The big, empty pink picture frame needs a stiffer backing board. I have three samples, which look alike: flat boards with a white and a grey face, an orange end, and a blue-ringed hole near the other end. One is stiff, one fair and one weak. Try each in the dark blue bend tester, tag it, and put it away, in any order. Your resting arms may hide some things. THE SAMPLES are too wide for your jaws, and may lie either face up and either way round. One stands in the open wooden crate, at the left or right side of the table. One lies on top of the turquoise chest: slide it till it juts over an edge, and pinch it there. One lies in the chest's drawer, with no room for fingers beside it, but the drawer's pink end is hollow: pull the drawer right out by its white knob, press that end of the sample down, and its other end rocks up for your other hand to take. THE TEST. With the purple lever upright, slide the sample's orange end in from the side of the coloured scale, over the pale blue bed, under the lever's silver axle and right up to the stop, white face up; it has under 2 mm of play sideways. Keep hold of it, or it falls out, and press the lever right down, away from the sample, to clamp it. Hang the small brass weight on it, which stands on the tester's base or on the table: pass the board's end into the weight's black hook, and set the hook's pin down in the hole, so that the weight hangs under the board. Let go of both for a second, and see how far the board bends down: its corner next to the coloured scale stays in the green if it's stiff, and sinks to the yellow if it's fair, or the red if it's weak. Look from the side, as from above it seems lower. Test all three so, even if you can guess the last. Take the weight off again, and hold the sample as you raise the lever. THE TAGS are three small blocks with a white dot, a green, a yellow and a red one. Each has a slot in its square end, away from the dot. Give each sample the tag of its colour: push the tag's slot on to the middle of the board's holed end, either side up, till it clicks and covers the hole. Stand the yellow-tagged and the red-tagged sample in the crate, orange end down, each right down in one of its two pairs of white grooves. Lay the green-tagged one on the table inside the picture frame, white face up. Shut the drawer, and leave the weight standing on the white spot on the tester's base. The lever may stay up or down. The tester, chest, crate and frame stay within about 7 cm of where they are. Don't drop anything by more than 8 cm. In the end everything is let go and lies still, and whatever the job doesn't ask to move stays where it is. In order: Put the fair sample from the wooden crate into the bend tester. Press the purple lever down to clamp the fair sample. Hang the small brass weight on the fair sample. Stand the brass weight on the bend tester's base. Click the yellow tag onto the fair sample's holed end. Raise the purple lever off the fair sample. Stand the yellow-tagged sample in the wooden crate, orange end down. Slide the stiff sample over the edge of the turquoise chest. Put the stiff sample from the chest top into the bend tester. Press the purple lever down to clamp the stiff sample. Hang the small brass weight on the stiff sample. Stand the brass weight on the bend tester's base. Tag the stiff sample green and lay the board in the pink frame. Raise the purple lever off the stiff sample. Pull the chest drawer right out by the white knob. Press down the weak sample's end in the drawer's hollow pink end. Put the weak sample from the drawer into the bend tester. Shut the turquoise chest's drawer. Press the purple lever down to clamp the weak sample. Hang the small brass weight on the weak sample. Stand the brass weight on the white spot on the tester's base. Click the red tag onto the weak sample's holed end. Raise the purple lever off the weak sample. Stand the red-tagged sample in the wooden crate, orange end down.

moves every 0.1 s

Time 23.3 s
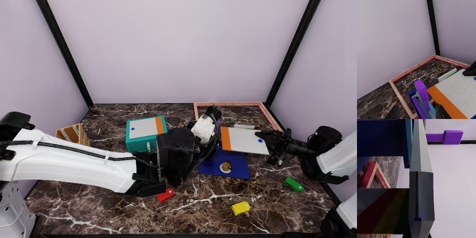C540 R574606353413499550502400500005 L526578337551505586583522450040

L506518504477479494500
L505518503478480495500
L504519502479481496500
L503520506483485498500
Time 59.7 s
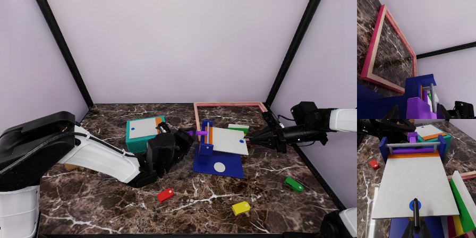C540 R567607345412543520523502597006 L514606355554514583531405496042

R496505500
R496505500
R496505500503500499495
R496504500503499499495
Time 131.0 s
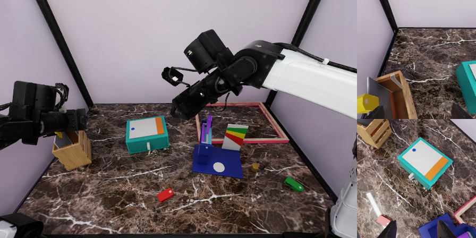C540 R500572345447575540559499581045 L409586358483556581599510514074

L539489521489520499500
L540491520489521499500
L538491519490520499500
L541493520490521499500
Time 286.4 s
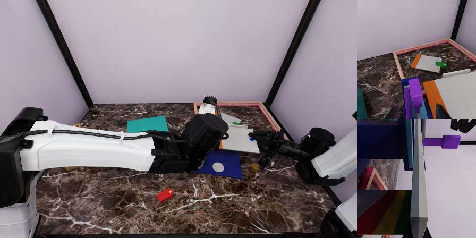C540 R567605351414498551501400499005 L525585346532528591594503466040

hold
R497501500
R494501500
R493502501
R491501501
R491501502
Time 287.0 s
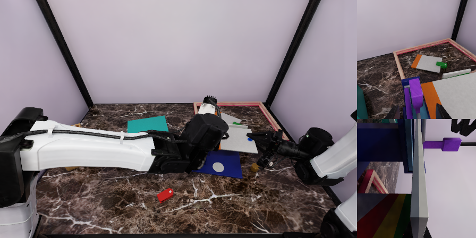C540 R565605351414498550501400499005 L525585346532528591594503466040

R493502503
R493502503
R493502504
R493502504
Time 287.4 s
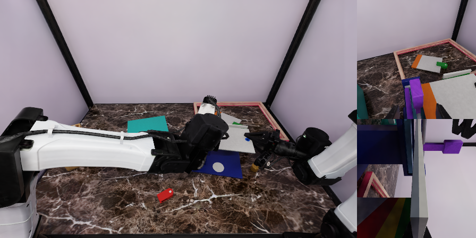C540 R563605351414498551501400499005 L525585346531528591594503467040

R495502504
R497502503
R498502503
R498502503
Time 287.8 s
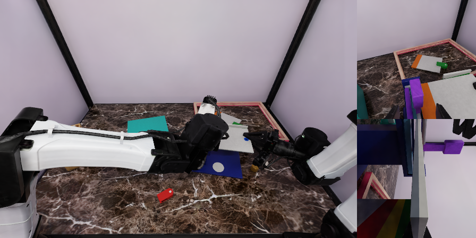C540 R562605352414498551501400499005 L525585346531528591594503467040

R498502502
R499502502
R500501502
R500499502
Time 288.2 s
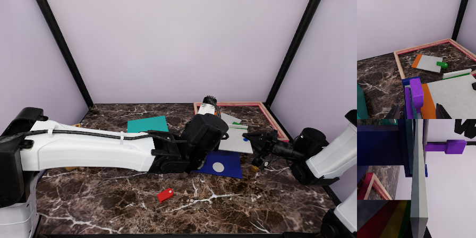C540 R562606352414499551501400500005 L525586346531528591594503467040

R500498502
R500498502
R500498502
R500498502
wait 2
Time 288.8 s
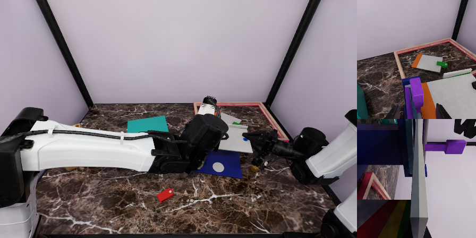C540 R562606352414499551501400499005 L525586346531528591594503467040

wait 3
R499503500499500498496 L502501505
R498507500499500497496 L504502509
R496508500499501497496 L506503512
R495505500500501497496 L507503514
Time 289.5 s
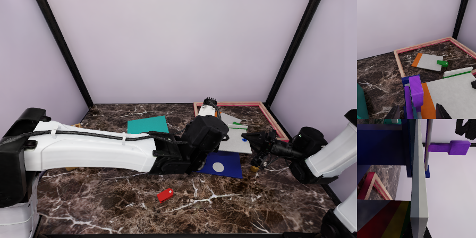C540 R561607352414500551499400499005 L525588347531529591594505467040

R495504500 L507500515
R494504500 L508495515501501497500
R493504500 L509492514501502496500
R492504500 L510491514501502497500
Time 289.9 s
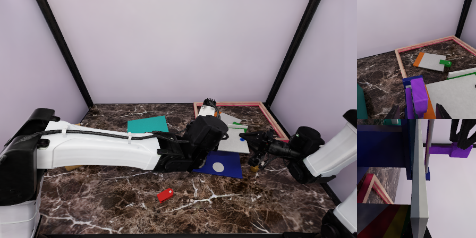C540 R559607353414500551499400499005 L526590350529529591595504468040

R494505500 L509492512501502497500
R496504499499501500496 L508492510501502498500
R498503499499501502496 L507492507501502499500
R498503499 L507492506501503499500
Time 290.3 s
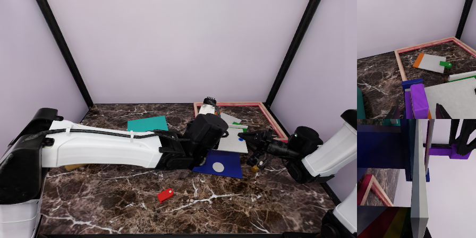C540 R558607353414500551499400498005 L526590351529529591595503469040

R498503499 L507492506501503499500
R498503499 L506493505
R498503499 L505493505
R498503499 L504495503
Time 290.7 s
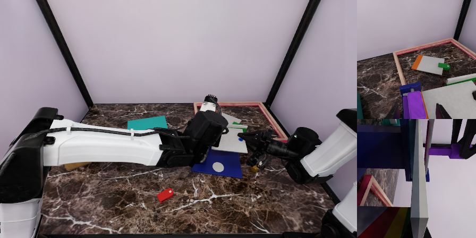C540 R558607353414499551500400498005 L527588352531528591594503467040

R498502499 L503497501
R498503499
R498503499
R498503499
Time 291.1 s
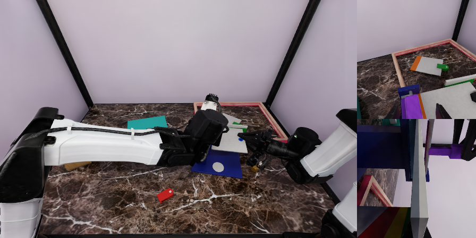C540 R558607353414499551500400497005 L528588353532528590594503466040

R498503499
R498503499
R498503499 L491502501496496493486
R498502499 L484505501493494488486
R498503499 L479507502489492482490
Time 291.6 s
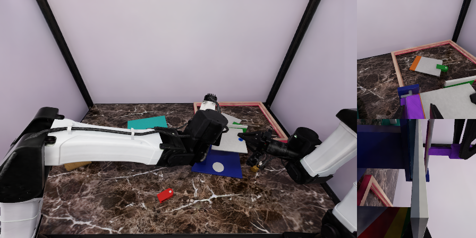C540 R558607353414499551500400497005 L527589353531529590595498468026

R498503499 L474509502487491479500
R498503499 L474502501486491475500
R498503499 L474495499486491472500
R498503499 L475494499486492471500
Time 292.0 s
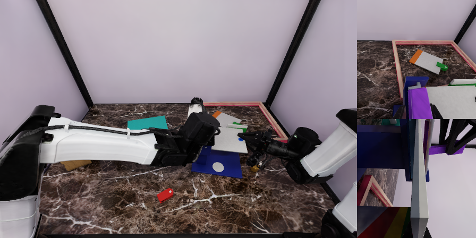C540 R558607353414499551500400497005 L522594354531534589594477476026

R498503499 L477496500486492470500
R498503499 L478500500487494470508
R498503499 L480502500489496468508
R498503499 L481504500492498467506
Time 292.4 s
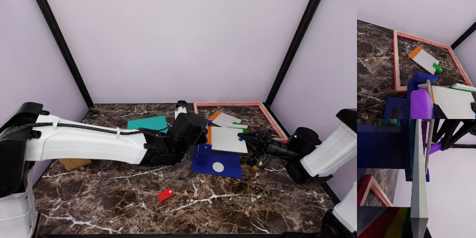C540 R558607353414499551500400498005 L517597354535537586587452485033

R498503499 L484503500493499466500
R499502499 L487504500494499467500
R499501498 L488506500494499468500
L489510500494499470500
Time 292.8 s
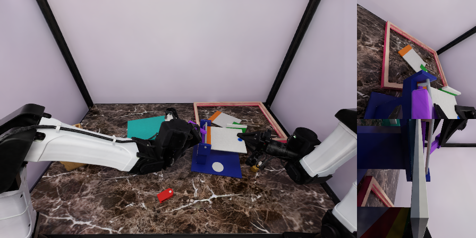C540 R558607353414499551500400499005 L516600354546529584568428488034

L488514500494498474500
R501501498 L487516501494498479500
R502501498 L488519502494498480500
R502501498 L490522503494498480500
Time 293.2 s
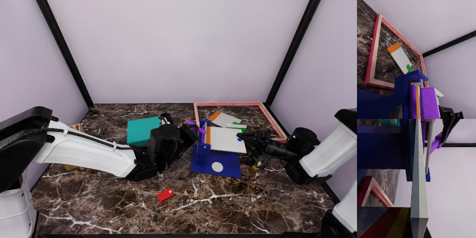C540 R557607353414499551500400499005 L515600354553519583548413489034

R502501498 L491524503494497483500
R502501498 L492525503493498483500
R501501499 L493527503493498484500
L493528503492499484500
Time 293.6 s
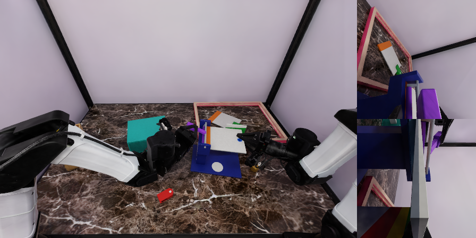C540 R557608353414499552500400499005 L516601355555509583529405491034

L492527503493499490500
L491525501493499496500
L492521500494499500500
L492519499495499502500
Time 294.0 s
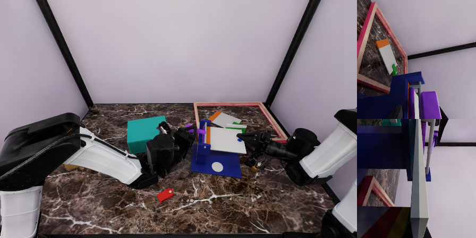C540 R557608353414499552500400499005 L516602355555506583522403493034

L492519500495499503500
L492519500496499503500
L493518500496499503500
L495514500497499503500
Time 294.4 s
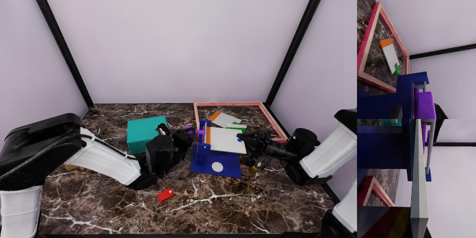C540 R557608353414499552500400499005 L514605355555508583522402496034

L497511500498500503500
L499506500
hold
hold
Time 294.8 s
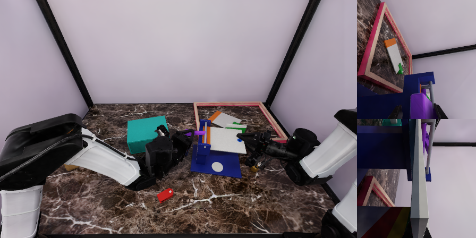C540 R557608353414499552500400499005 L514607355555510583523403497034

R500499500500500500540 L499498501501500505508
R500499500500500500540 L498495502501500510508
R513500491498500500534 L498494501502500509505
R525500483497501501500 L499492501502500508500
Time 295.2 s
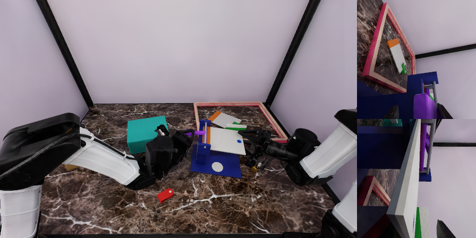C540 R559608352415500552500400500044 L513608355554513583527404497042

R537500476496501501500 L500492501502500505500
R528498480 L500492501502500504500
R518499485492500504495 L500492501502500504500
R511502487484502507495 L500492501502500504500
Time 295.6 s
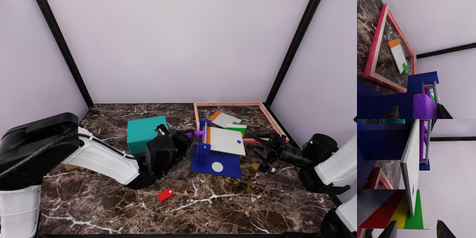C540 R568608347417501555501400502042 L513608355554514583529404497042

R512505488477505510500 L500492501501500503500
R515506489472508512500 L501492501
R515509490469509513500 L501493501
R515513490466510514500 L501493501
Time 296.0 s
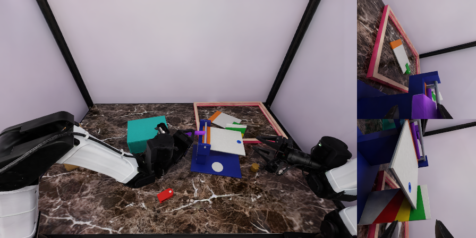C540 R571607343420504560510402519040 L513608355554516583533406497042

R516517490464510515500 L501493500501499497500
R516520490463511515500 L501493500501499497500
R516522490463511515500 L501493500501499497500
R515523490463511515500 L501493500501499497500
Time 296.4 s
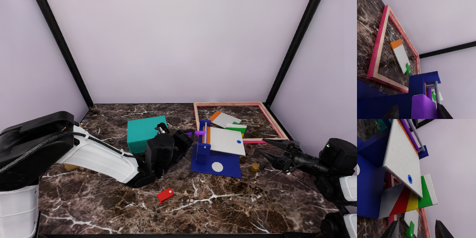C540 R576608341425510565522411539040 L513608355554516583534406497042

R515522490463510515500 L501494500501499497500
R515523491463510516500 L501494500501500497500
R515523490464509516500 L501494500501500497500
R514521489465509516500 L502494499501500497500
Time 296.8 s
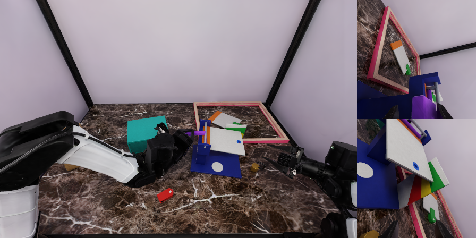C540 R581613338430520569536428559040 L513608356553516583534406497042

R514519490466509516500 L502494499501500497500
R513516489468508516500 L502494499501501497500
R512518488468508516500 L502495499501501497500
R512519487468508517500 L502496499
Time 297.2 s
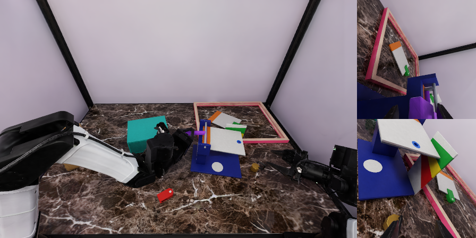C540 R586619335435532569550450571040 L513607356553515584532405497042

R511519487469508516500 L502497499
R511519487470508516500 L502499499
R507512490478505512500 L502501499
R506510491481505510500 L501501499
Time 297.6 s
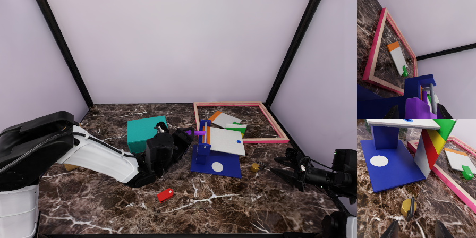C540 R589626331436541565561477576040 L513606356553514584531405496042

R505508493484504508500 L501501499
R506508494485504507500 L501502499
R506507496487504506500
R503505499490503505500
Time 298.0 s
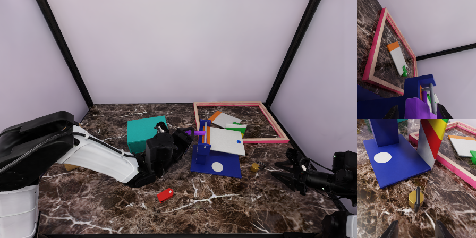C540 R590629329436546561565491575040 L513606356553514584531405496042

R501503502493502504500
R499503505494502504500
R498503506494502504500
R498502507496501503500
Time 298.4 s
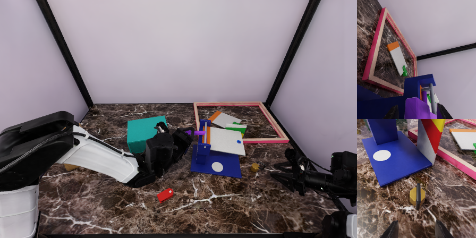C540 R590631329436548560566495575040 L513606356553514584531405496042

R498501505497501503500
R499500504498501503500
R499498502498501503500
R499499501498500503500
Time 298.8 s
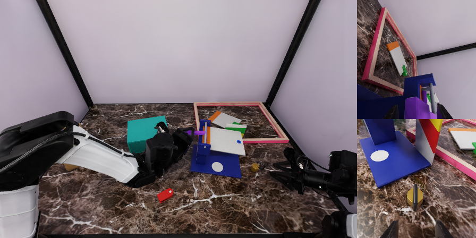C540 R590631330436548560567496574040 L513606356553514584531405496042

R498499500497500503500
R498499500497500503500
R498498500
R499498501
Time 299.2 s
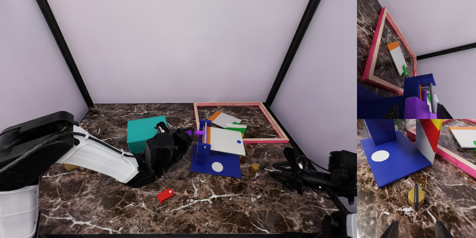C540 R590632330436549559567498574040 L513606356553514584531405496042

R499498501
R500498501
R500497502
R500497501
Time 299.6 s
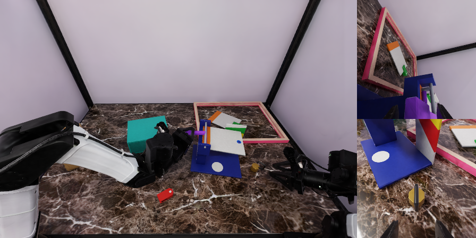C540 R589632330436549559567500574040 L513606356553514584531405496042

R500498501
hold
hold
R496501503
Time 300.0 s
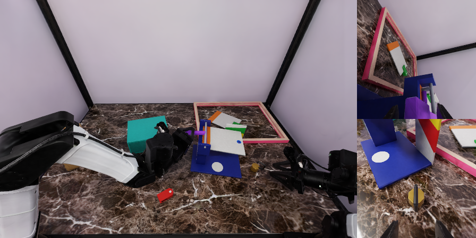C540 R589632330435549559567500574040 L513606356553514584531405496042

R492504506
R493504506
R494507506
R497509505501502499500
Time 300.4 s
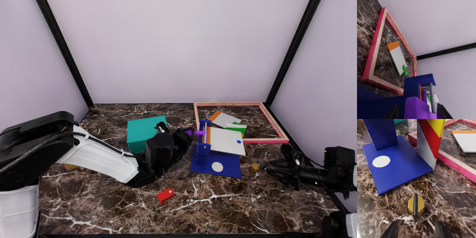C540 R587631333433547558565500576040 L513606356553514584531405496042

R495511503
R497512502
R497511502500502497500
R497511503500503497500
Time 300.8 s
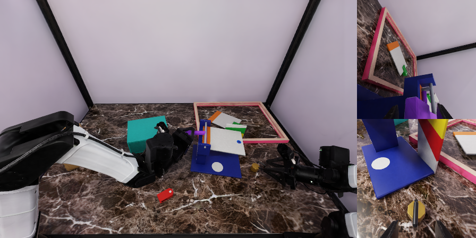C540 R585632334432546557565500576040 L513606356553514584531405496042

R497512502499503497500
R499511500499503498500
R502509499499503498500
R503508498500503498500
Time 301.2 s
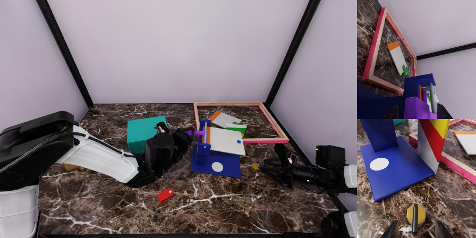C540 R584633335432546557565500576040 L513606356553514584531405496042

R502508497499503498500
R502508497499503498500
R502508496499503498500
R501507496499502498500
